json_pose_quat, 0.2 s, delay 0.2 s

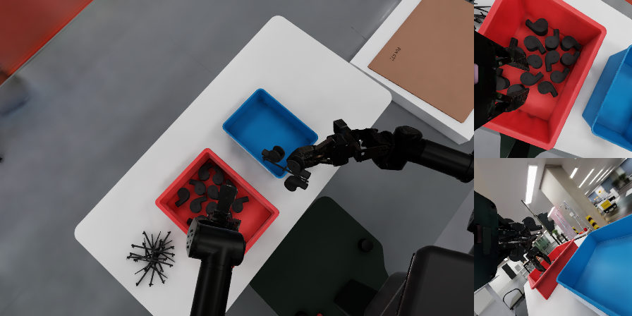R 422 -131 227, 59 80 -8, -56 33 -76, 3. L 467 123 49, 8 -19 -98, -90 -43 1, 50. Camera 401 112 1098, 16 -16 -97, -75 -66 -2
{"right": {"position": [0.422, -0.131, 0.227], "rotation": [0.676, -0.579, 0.455, 0.021], "gripper": 0.003}, "left": {"position": [0.467, 0.123, 0.049], "rotation": [0.058, 0.840, -0.533, 0.085], "gripper": 0.050}}

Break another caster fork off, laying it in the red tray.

{"right": {"gripper": 0.000}, "left": {"position": [0.465, 0.117, 0.135], "rotation": [0.076, 0.835, -0.534, 0.106]}}
